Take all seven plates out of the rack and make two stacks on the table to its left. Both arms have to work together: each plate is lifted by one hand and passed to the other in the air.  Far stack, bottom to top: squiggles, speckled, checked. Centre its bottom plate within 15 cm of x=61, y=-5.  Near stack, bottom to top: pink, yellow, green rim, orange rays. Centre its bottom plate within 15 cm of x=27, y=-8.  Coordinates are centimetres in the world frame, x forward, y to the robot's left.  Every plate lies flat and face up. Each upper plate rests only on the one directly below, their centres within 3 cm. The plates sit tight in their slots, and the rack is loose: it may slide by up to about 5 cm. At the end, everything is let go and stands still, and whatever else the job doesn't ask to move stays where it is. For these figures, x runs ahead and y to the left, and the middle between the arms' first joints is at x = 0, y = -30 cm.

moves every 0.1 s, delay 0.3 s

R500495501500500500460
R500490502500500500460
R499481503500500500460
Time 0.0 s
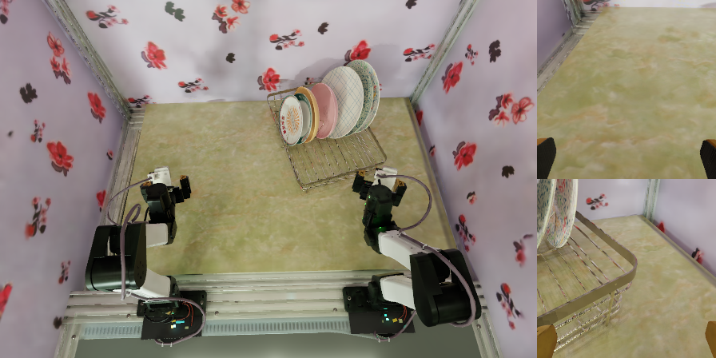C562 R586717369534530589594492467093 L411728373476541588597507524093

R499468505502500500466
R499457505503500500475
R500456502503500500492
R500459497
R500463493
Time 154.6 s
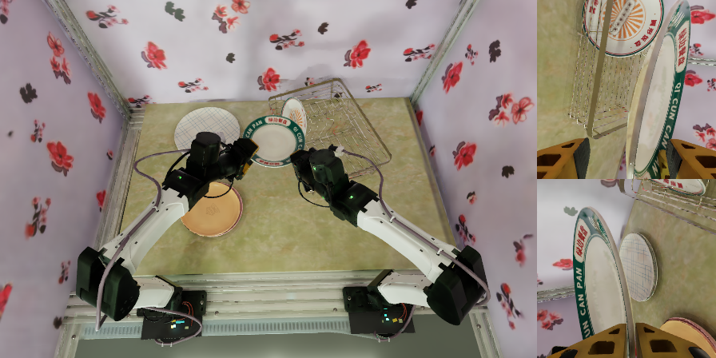C562 R514684366457544579531589467004 L488683369564548560537412531050

L500501500500500500490
hold
hold
hold
hold
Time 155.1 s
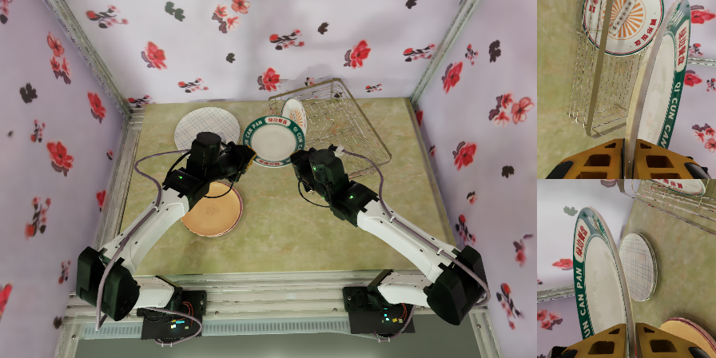C562 R514684366457544579531589467004 L488683368564548560537412531004

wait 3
R503495492500500500529
R507490485500500500529
R514484474501499498520
R521480464501499496500
R520487467500499495500
R517500487502500486500 L490506499500501503497
R513512507503500478500 L480512498499501505497
R510516518505499473500 L469520495498503508497
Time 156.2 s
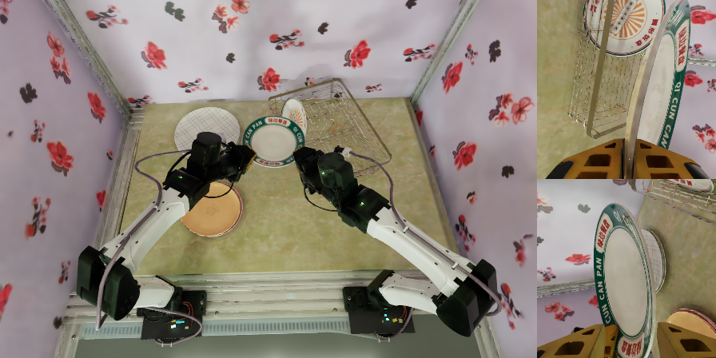C562 R516676360454539579528591471031 L488684369564548560537412532004

R509511522506499474500 L461525491496504510497
R510503522508499476500 L462523486496507510497
R510500522508499477500 L465518479497509508497
R510499523508499478500 L466516474497510507497
R510500524508499478500 L466516472497511506497
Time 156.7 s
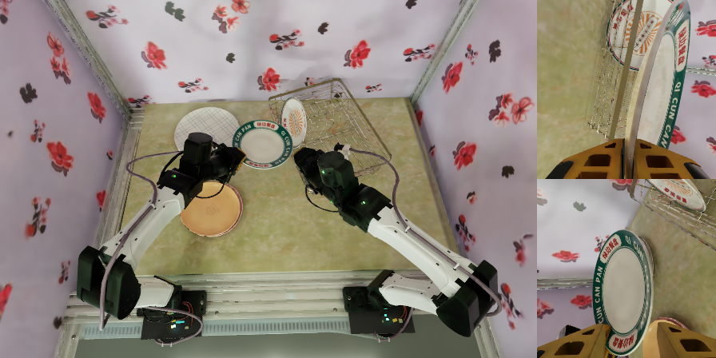C562 R518678362458543579543587476031 L480689371559554560540416535004

R511500525509499477500 L467517469496511505497
R510499526509499477500 L469518467495512504497
R509497526509499479500 L474517465495512503497
R510496528509499478500 L475516463495512502497
R511497529510499477500 L476516460495512500497
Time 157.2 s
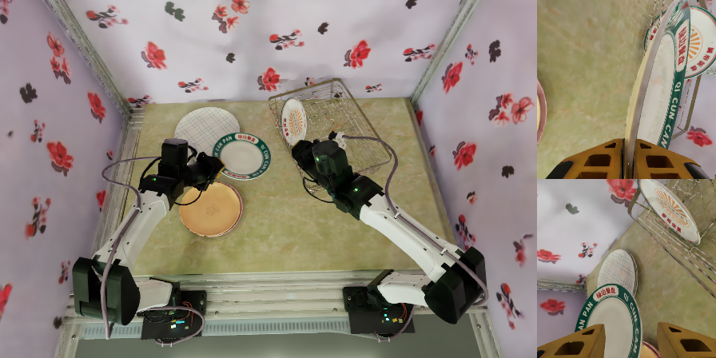C562 R519681370465547581564575484031 L462699366555563555550422539004

R510497526509499479500 L481514463495511499497
R511499527508498478500 L483515462495511497497
R512499530508498476500 L484517461496511496497
R511496526508499480500 L489514465496510496497
R512499528508499478500 L489515464497510495497
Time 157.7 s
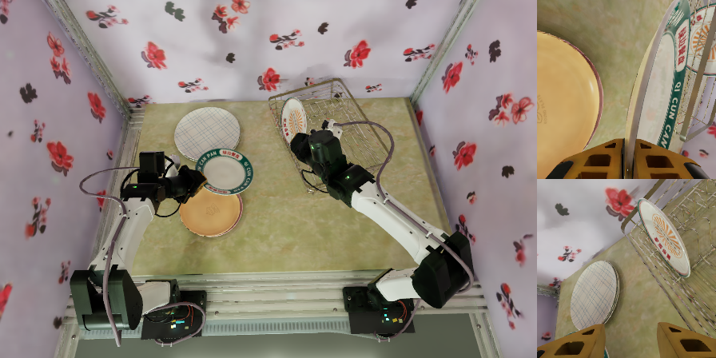C562 R521683380472547583579561492031 L449706358554568549555427541004

R512502529507498475500 L489516465498510494497
R511499525507499480500 L493513469498508493497
R512505526507499478500 L496515469498508493497
R512509527507498476500 L498514471499508492497
R510507524506499480500 L500511474498507492497
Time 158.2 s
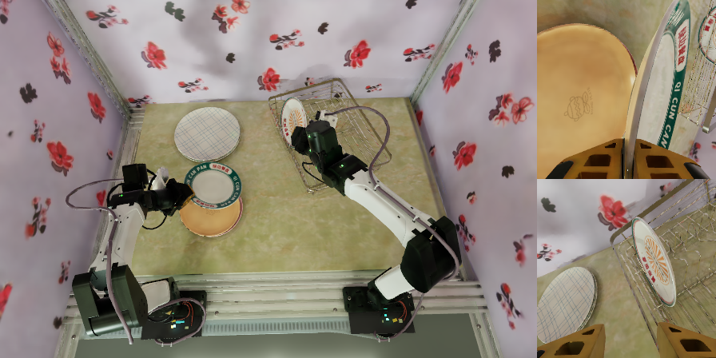C562 R523686389479548585591542499031 L439714351555570546556428541004

R510510522506499481500 L503511476497506492497
R509508518506499483500 L507509478498507492497
R508508518507500484500 L507510478497506491497
R508510514505501486500 L508508480496505491497
R508513511504501487500 L510504482496505491497
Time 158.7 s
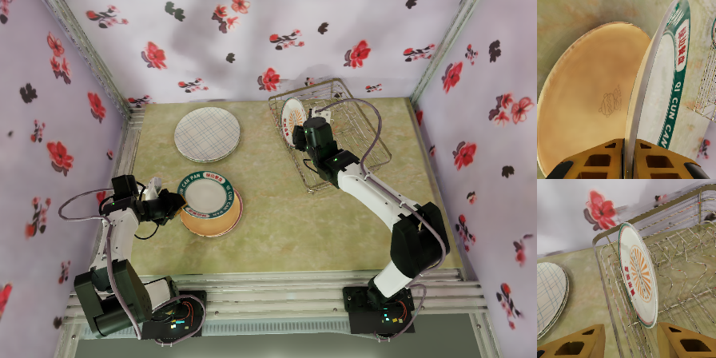C562 R525692396485547587597523505031 L433719346556569546558428538004

R509513508503501488500 L511502483496504491497
R509516507502502489500 L511502483496504490497
R509519506500502489500 L511503482495503490497
R509520505500502490500 L512503482495503490497
R509520504500502490500 L513502483495503490497
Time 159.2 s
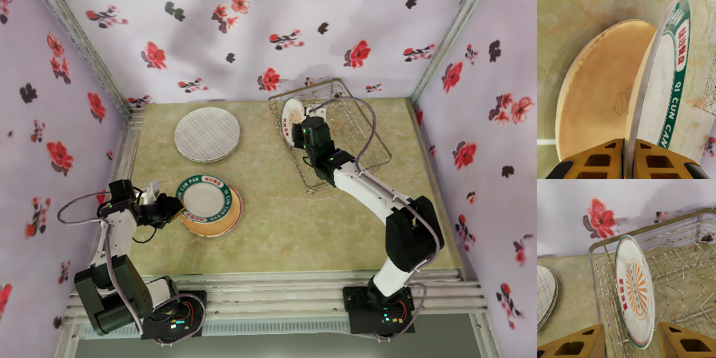C562 R525693401487543589599512509031 L431722345556569545559428536004

R510520503500502490500 L514500484496503490497
R509517503500502491500 L513499485496503490497
R509515502499502492500 L513499485496503490497
R509513502499503494500 L513498486496503490497
R509512501499503494500 L513498487495503491497
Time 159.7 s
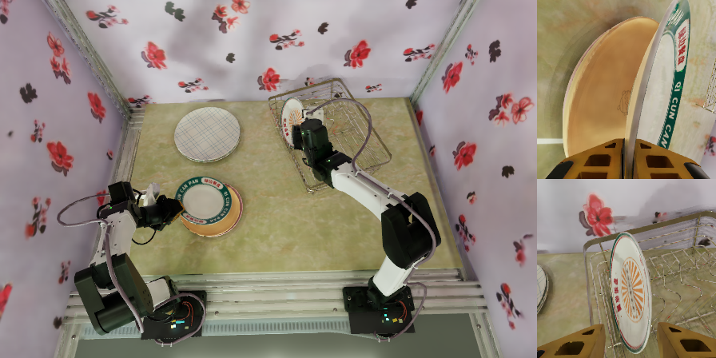C562 R525695402488542590599507510031 L431723344556569545559428537004

R509513501499503494500 L511499489496502493497
R509513501498503494500 L507499492497501495497
R508512500498502495500 L504500494498501497497
R506508500499502497500 L502499497
R503504499
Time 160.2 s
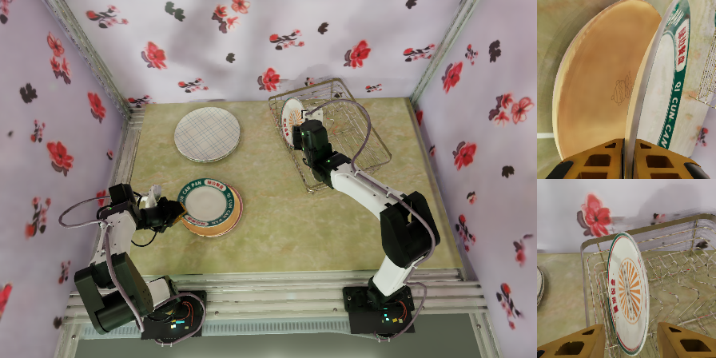C562 R525697402490541591599504510031 L433723342562566543555425536004

hold
hold
hold
hold
hold
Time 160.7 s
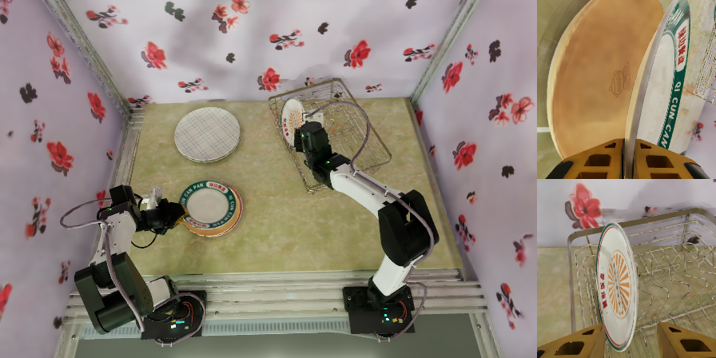C562 R527699402493543590600500507031 L434723340564565541554424537004

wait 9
R500503504496500500500 L500504502
R501506507493500500500 L501508502500499501497
R501508510490501499500 L502512501
R502506512489501500500 L503516501500497500497
R502506512489501501500 L504519501
R501510512488500501500 L504518502
R500513511490500501500 L502516505501498501497
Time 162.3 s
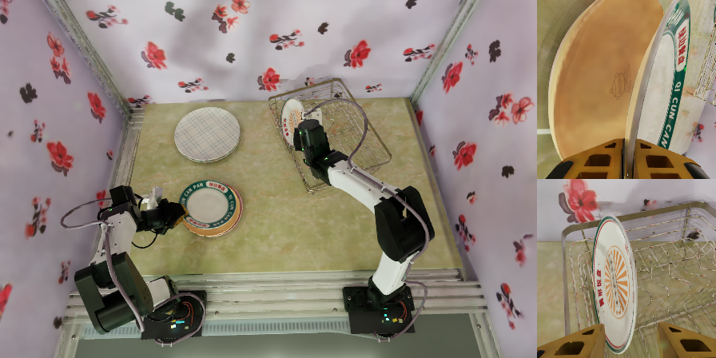C562 R528702405496547588600498506031 L434724340563565542554424537004

R499513510492499501500 L502516505501497502497
R498511509494498502500 L502516504501497502497
R497507509496498502500 L502514503
R497501508498498503500 L500510504
R497499507498498503500 L500507504
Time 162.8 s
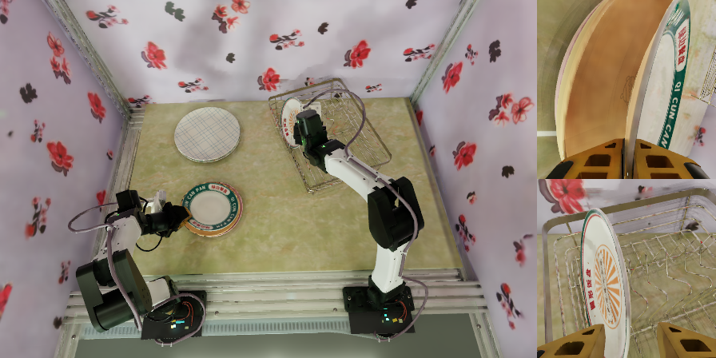C562 R529706410499554584600497503031 L436729340563565543553424538004

R496498508499498503500 L500506502
R496498510 L500506501
R496497508 L500507500
R496497509 L500507500
R496496510 L501506500
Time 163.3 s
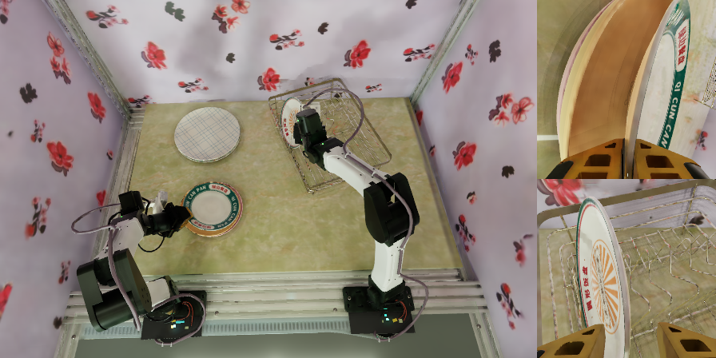C562 R529709413499556583600497504031 L436731341562565545553424537004

R497495510 L500503500
R497494507
R496492505
R495490505501498503500
R495490505501498503500
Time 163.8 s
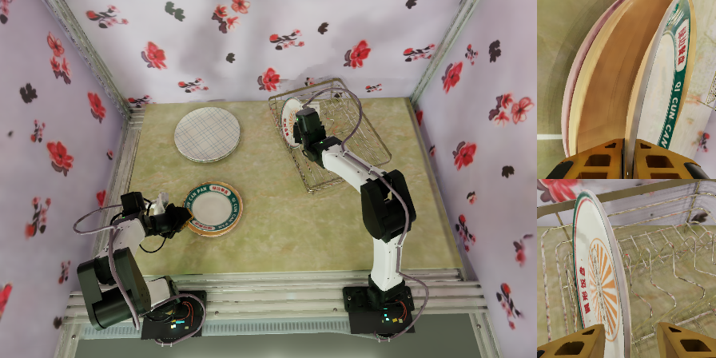C562 R529712415499557582600497503031 L436732341561565544553424538004

R495490505501498503500
R497492503
R499498501
R500502499
R500502499
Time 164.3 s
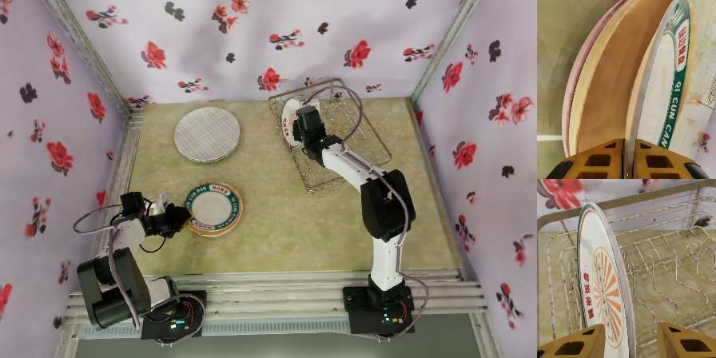C562 R528710416497555583600499504031 L436732341561565545553424538004

R500502499
R501502499
R501503499
R501502499
R501502499
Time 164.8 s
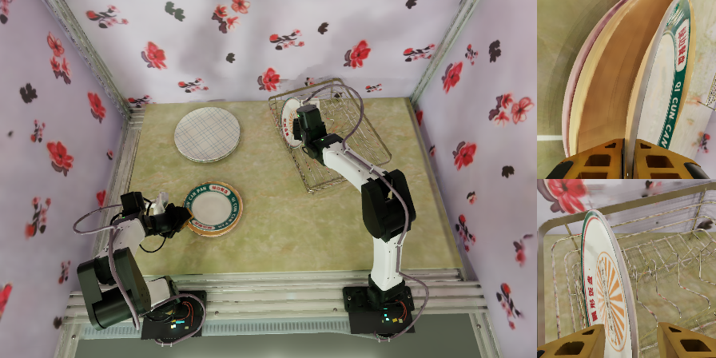C562 R528709416496555583600500505031 L436732341561565545553424538004

hold
hold
hold
R501500500500501499468 L501500500500500499514
R502500500500501499468 L501500500500500499512
R502500500500500499488 L500501500497500503509
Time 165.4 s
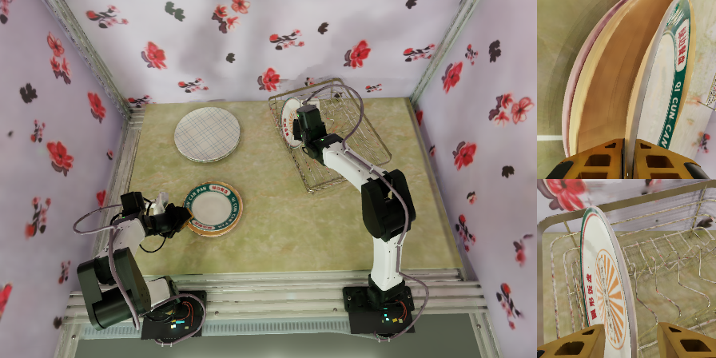C562 R528709416496556583600500505031 L436732341561565545553424538004

L500502499494500508500
R501493501 L498502499491500512500
R503487502501500498500 L496501500489499515500
R504478502 L491499499492498512500
R505470503502500497496 L489497497495497508500
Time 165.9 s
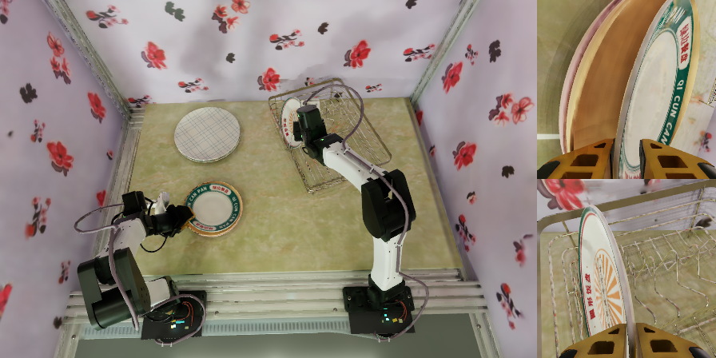C562 R528710416496556583600499505004 L437733341560567543555426539015

R508457506503500498496 L486497495497497505500
R510446509504501499496 L485495495498498505500
R512437511505501500497 L482496494499499504500
R513437509505500500497 L481496492500500504500
R510455504503499499497 L484496493500501504500
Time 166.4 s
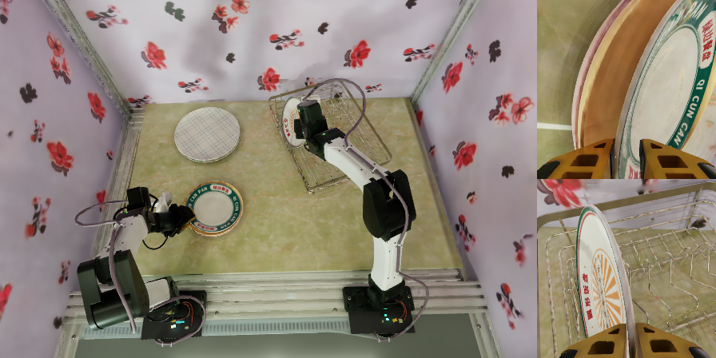C562 R530705416498560580600496506004 L436734340555575537560434544015

R510462499 L486492493500501504500
R511462497 L487488492500502504500
R509463498 L487486495500501504500
R510458489502500505497 L486479493501502503500
R512458478501501511497 L485473490501502503500
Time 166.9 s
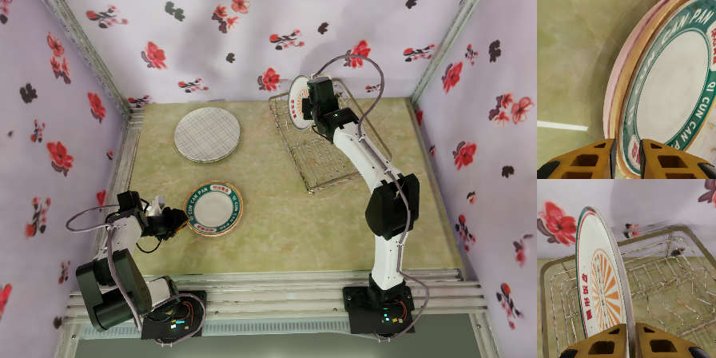C562 R535687420499557582600497503004 L431734337554576538560435546015

R508464470500502515497 L490462493501501501500
R505458466503503519497 L500454497502501500500
R501452464506504521497 L507450499502500498500
R499459473507503517497 L508463497
R495469476506503517497 L512464496499499497500
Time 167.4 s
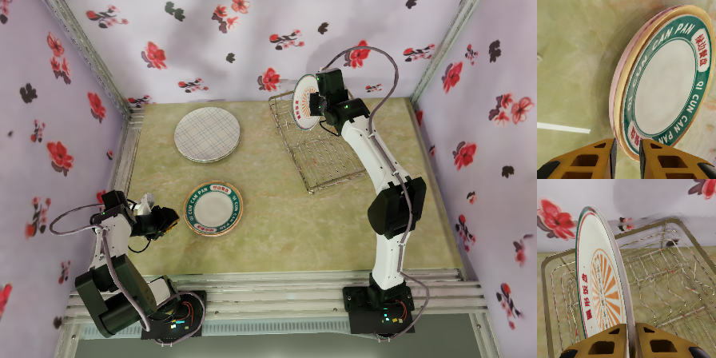C562 R539682416497563578600502502004 L426725336551576540561435545015

R491478477505504517497 L516463497497498497500
R488481476504504518497 L518457500499498498500
R483476474507505522497 L519458506500496500500
R475471471509505526497 L520464508499495501500
R469470469510505529497 L521474513499494502500
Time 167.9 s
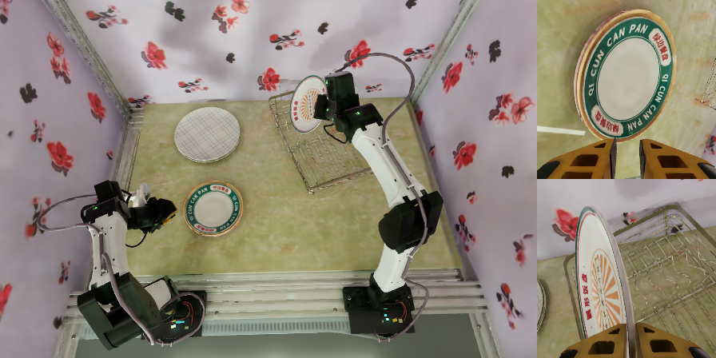C562 R540678407492563577598519495004 L429711338552574543561433542015

R467469472511506531497 L518479518499492504500
R467471474511507531497 L517481524502490505500
R469474474510507532497 L517477531506489505500
R470475473509507532497 L519473534510488503500
R472475473508507532497 L521469536512487501500
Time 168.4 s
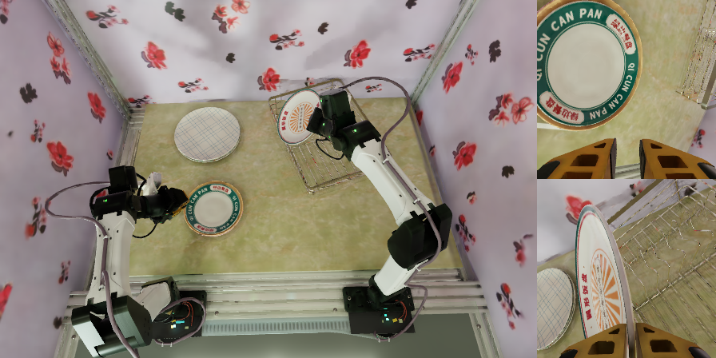C562 R532682395484564575590540485004 L440702341554574541561433542015

R474474474508507532497 L523466535513487499500
R475474474508506532497 L525461534514486497500
R481472481509505527497 L516465530513487497500
R482473481508505526497 L518463527512487495500
R482474481508504526497 L521461526513487493500
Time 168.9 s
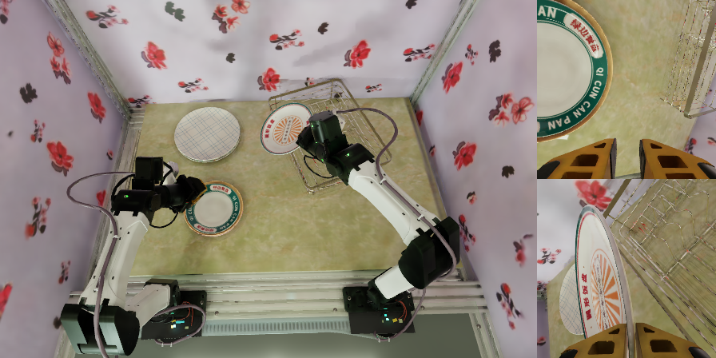C562 R523686384474560575574563475004 L453697348551572546559431542015

R484475481507503524497 L521461523513489494500
R485476481507503523497 L522459522513490492500
R487474483507503522497 L518459521512489491500
R487475483507503521497 L519459519512490491500
R489473488508502518497 L512465518511491493500
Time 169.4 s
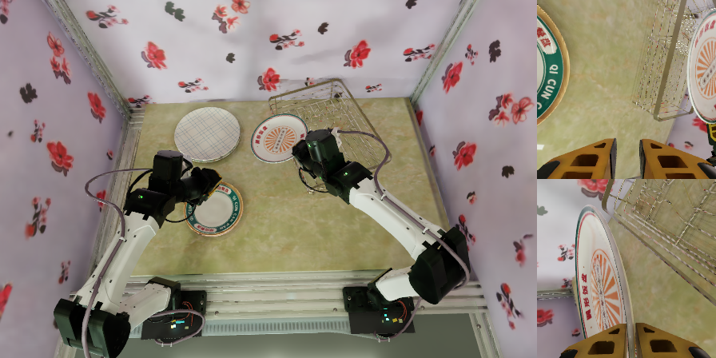C562 R518689376467557575559575469004 L463691351553566553552425541015

R491472491508502517497 L509467517511491493500
R493473492509501515497 L507468517510491494500
R493474491508501514497 L508468515510492494500
R492473491509500513497 L507469514510493494500
R492472492509500513497 L506470514510493495500
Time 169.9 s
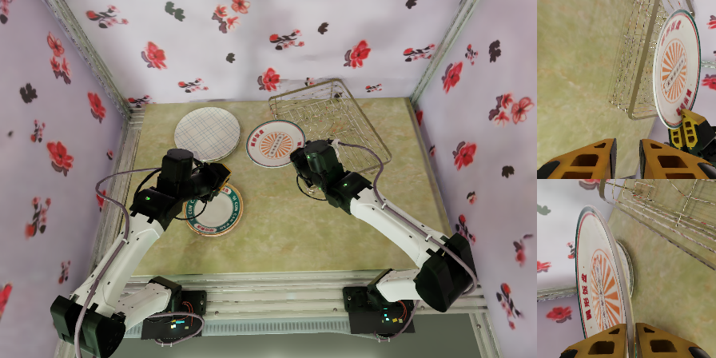C562 R515691371462555575545581463004 L471684353556559558544419540015

R494472494509500511497 L503472514509493496500
R494473494509500511497 L503472513509494496500
R494473494509500511497 L503471513509494495500
R494474493509500511497 L505471513509494495500
R494473494509500510497 L504472513509494496500
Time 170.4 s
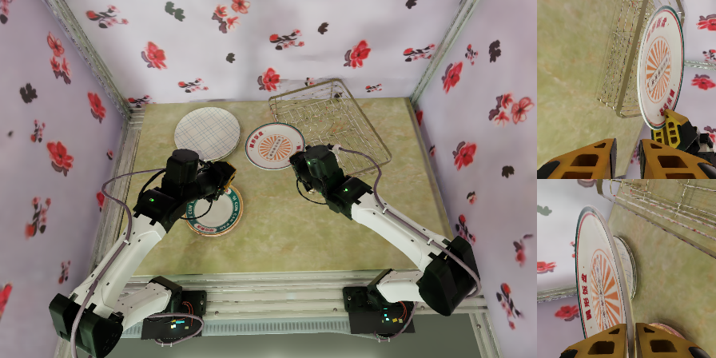C562 R515691369461553575540583462004 L474682353557556560540417539015

R495472496509499509497 L501474513509494497500
R496471497509499509497 L499475514509494497500
R496472497509499508497 L498477513509495498500
R496472497510499508497 L498477513508495498500
R496474498509499507497 L498478513508495498500
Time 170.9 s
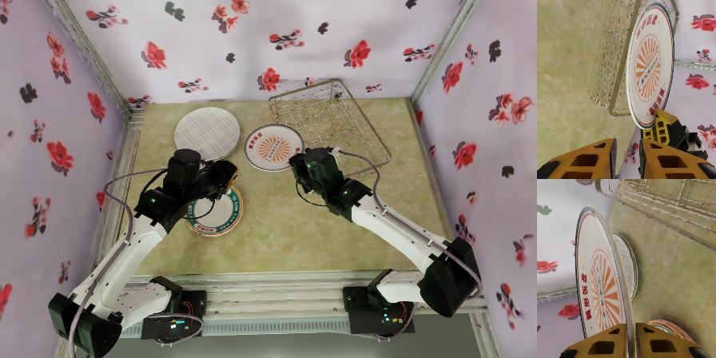C562 R514692367460553575537584461004 L476680353558554561537416539015

R496481500507500505497 L499480511507495498500
R497490502504500503497 L499488508505497499500
R498497502 L499495504
hold
R501502501
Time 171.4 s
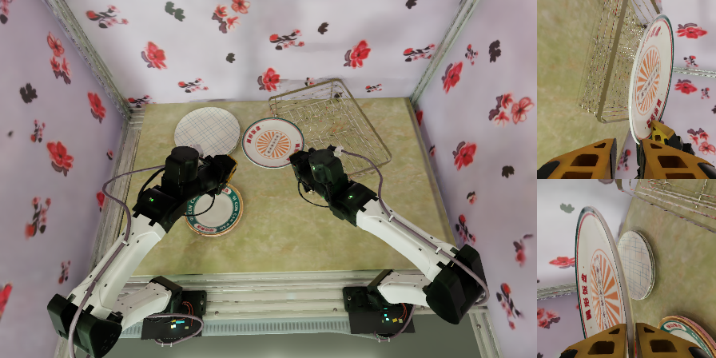C562 R513685366456544578532589467004 L476675356557549566534413535015

R501503501
R501503501
R501502501
R501502501
R501502501
R501502500
R501502500
R501502500
R501502500
R501502500
R501502500
R501502500
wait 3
L505505504499503500535
L510508509498506499535
L516512514498509498518
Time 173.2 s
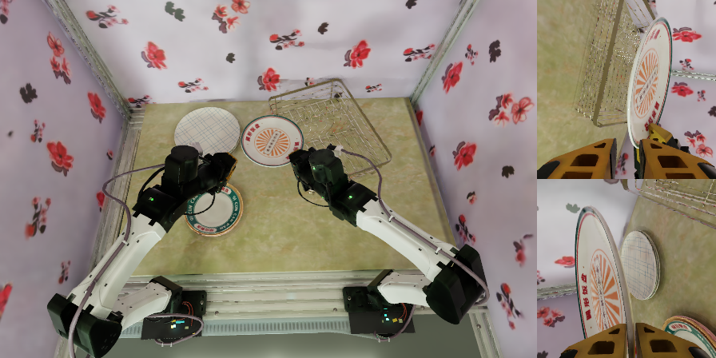C562 R513684367455543578531590469004 L476674356556548568534412534015

L519512517499510497500
L514504513501508497500
L514499512503506497500
L513496511504504497500
L511496510504503497500
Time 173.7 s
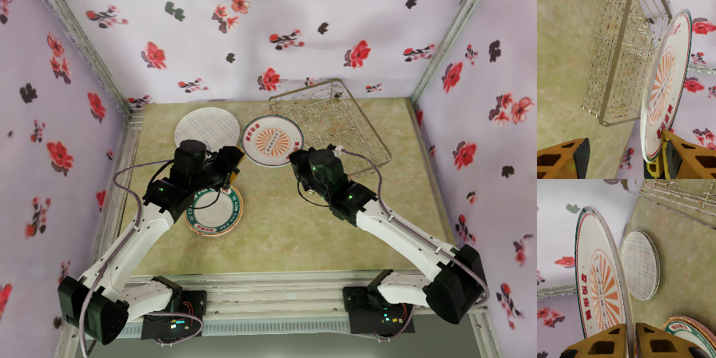C562 R513684367455543579531590469004 L479680360559552562536415537050

L512499509503502498500
L511499508503502498500
L511499507503502498500
L511500507503502498500
L511500506503501498500
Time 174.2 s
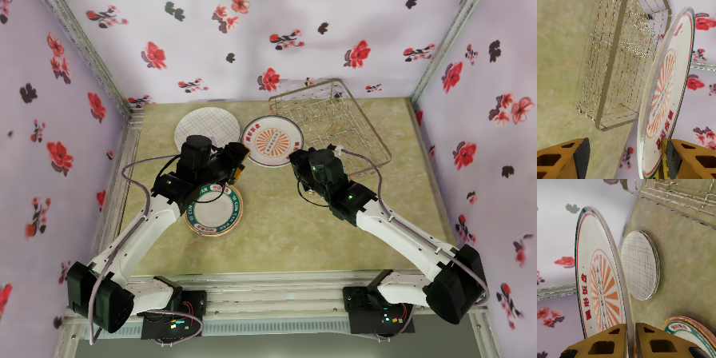C562 R513684367455543578531590468004 L482682364561551560536414536050

L510500507
L510501507
L507500506
L505499504
L504496502
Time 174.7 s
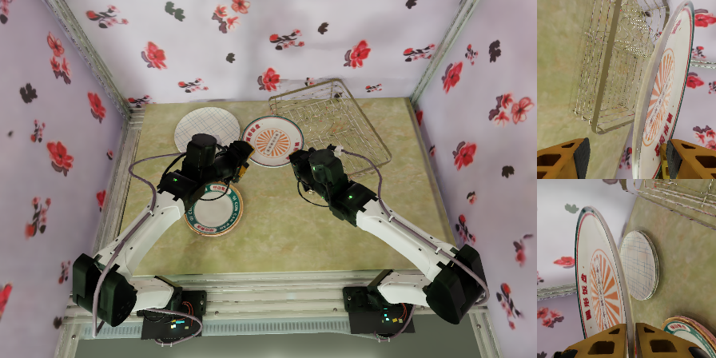C562 R513685367455543578531590468004 L485683367563550560536413534050

L503496502
L503496502
L503497502
L502497501
L502498501
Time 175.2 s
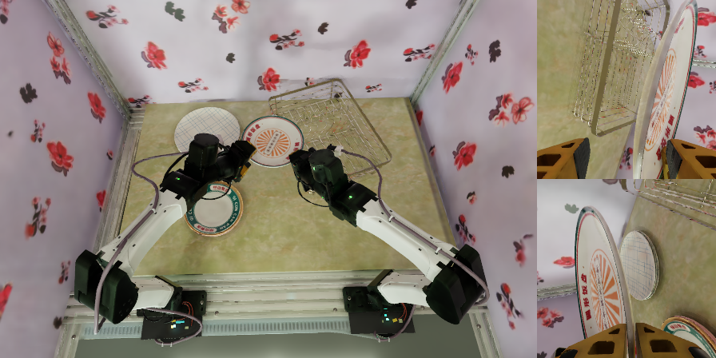C562 R513685367455543578531590468004 L486684367563550560536413534050

hold
hold
hold
hold
hold
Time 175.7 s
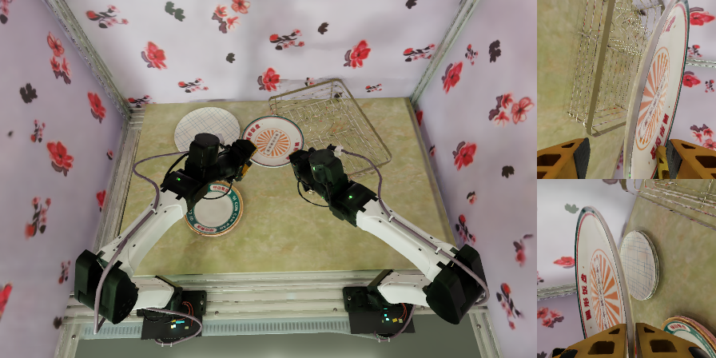C562 R513685367455543578531590468004 L487683368564548560535412532050

L499501500499500501460
L499501500499500501460
L500501500499501501470
L499502499499501501490
hold
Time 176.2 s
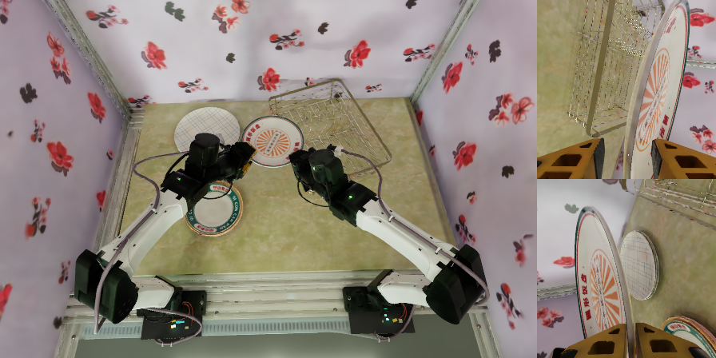C562 R513685367455543578531590468004 L487683368563548561535412533031

hold
hold
hold
hold
hold
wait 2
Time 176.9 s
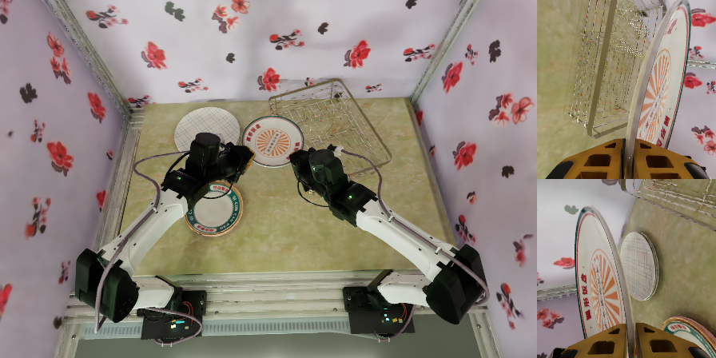C562 R513685367456543578531590468004 L487683368563549560536413533004

hold
R503495493500500500540
R507491485500500500540
R514485474500500499540
R522483464500500498518 L502496501
R524490467499501496511 L502495502503500498497
R530502474499501487500 L492502501502501501497
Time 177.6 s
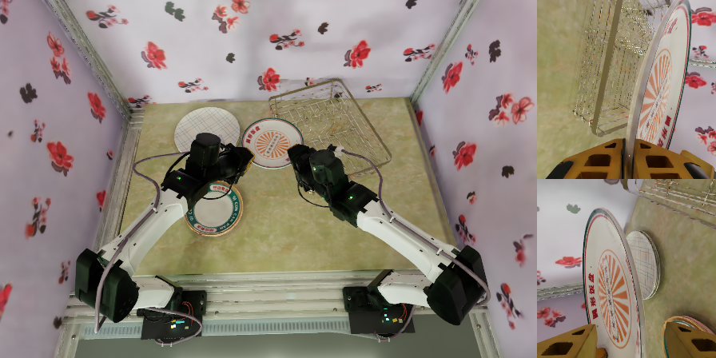C562 R513683365455542579530590469045 L487684367563551559537414535004

R533513480500501479500 L482508501501502503497
R534519484501500474500 L470516498500503505497
R534518487502500473500 L462525494498503507497
R531516491503500475500 L462530487496505508497
R530516492502500475500 L463529479496507508497
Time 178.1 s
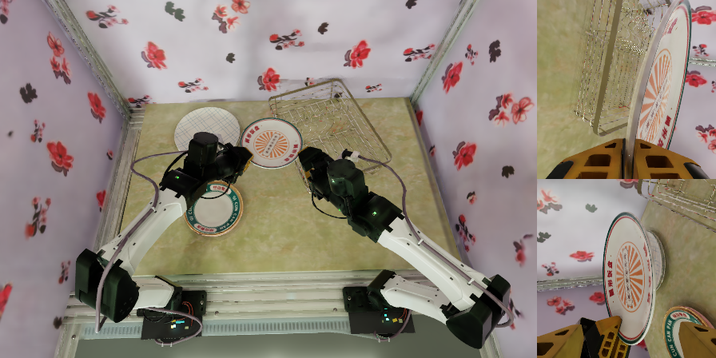C562 R520674356455539580534591475059 L485684368563551559538414534004

R531515493502500475500 L464525476497508506497
R531514492502500475500 L465524473497508506497
R532513491502499475500 L466525470496508504497
R533513490502499474500 L467526468496509503497
R531514491501499475500 L471525468496509502497
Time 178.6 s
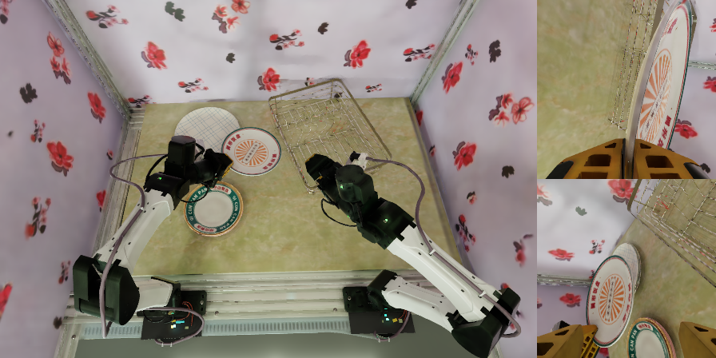C562 R528676353462543582555582483059 L469694367560558555545419536004

R530515491500499475500 L473525466496509500497
R530516490500499475500 L475525463496509499497
R527515491499500478500 L481522465496508498497
R526514490499500479500 L482523465496508497497
R525513491499500480500 L482525464496509496497
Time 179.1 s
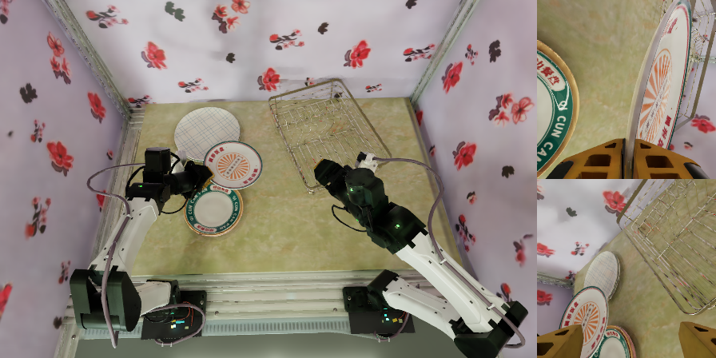C562 R536676351469545584572568490059 L455702360560562551550421536004

R522513493498501484500 L487521468496507496497
R520512493498501486500 L488523467496507496497
R517513494497501488500 L491523467497507495497
R515513494497501489500 L492521470497505495497
R514512495497502491500 L495522471496505494497
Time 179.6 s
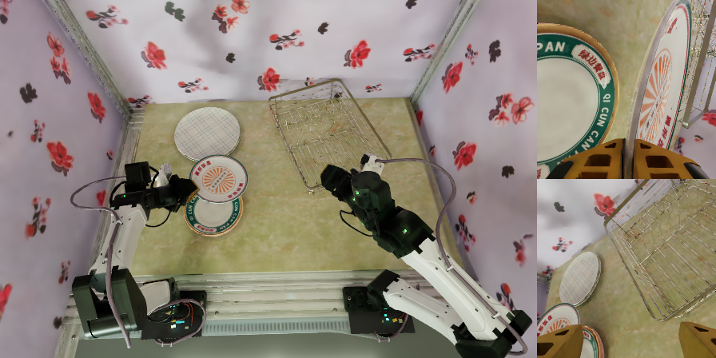C562 R541676349475546585582556494059 L444709354561562549551422536004

R512511495497502493500 L499520473496505494497
R512511495497503494500 L498520474496504493497
R511511496497503494500 L501519476494504493497
R511510496497502495500 L504518477494504493497
R509509496497502496500 L506516478494504493497
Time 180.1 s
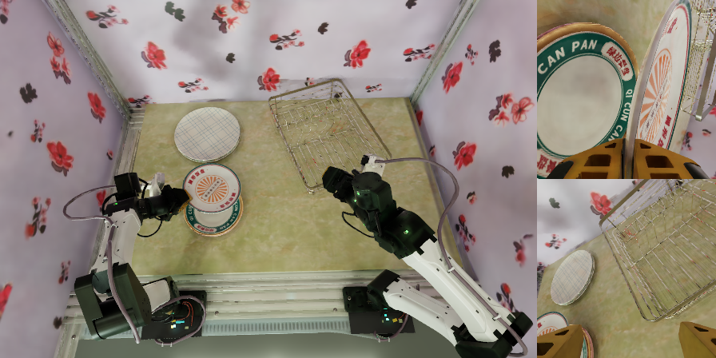C562 R543677349476547585586551495059 L437715349562561549552421532004

R506505497498501497500 L506516477493503492497
R503503498 L506516478493502492497
L507514478493502492497
L507514478493502492497
L507513479493502491497
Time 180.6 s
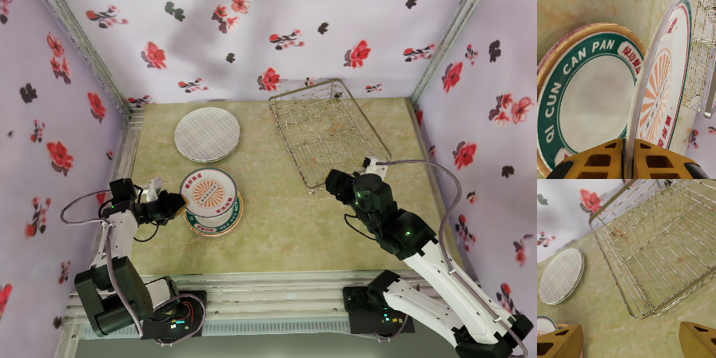C562 R546679348480550584588547492059 L434718347563561549554421530004

L508512479492501491497
L511511479492501491497
L512508480492501491497
L512507481492501491497
L512506482493501491497
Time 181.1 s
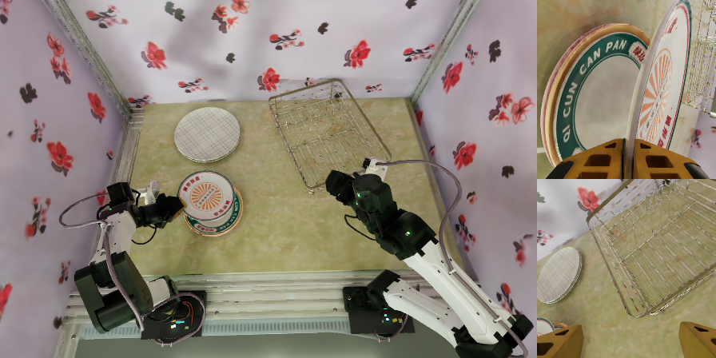C562 R546680347481551584588546492059 L433720346563561549554421529004

L512506482493501491497
L510505484493501492497
L507502489495501495497
L504501494497501497497
L503501497
